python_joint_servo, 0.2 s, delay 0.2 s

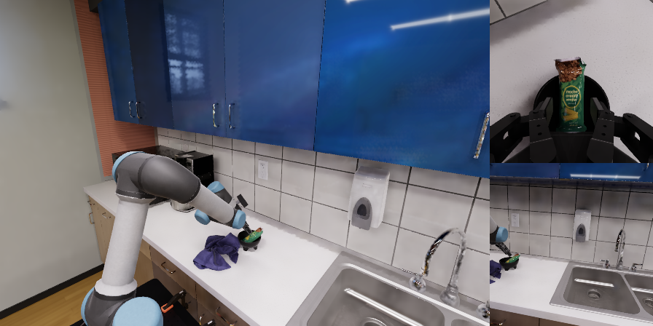R joints -170 -68 110 -158 -112 37, 625 155 111, 48 -30 -83, -53 -85 0, 47. Camera -179 -533 751, 72 64 -27, 66 -75 0
arm.servo_j([-2.961, -1.190, 1.918, -2.764, -1.962, 0.649])
arm.gripper.move(0.047)

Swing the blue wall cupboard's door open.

arm.servo_j([-2.962, -1.226, 1.934, -2.894, -1.934, 0.574])
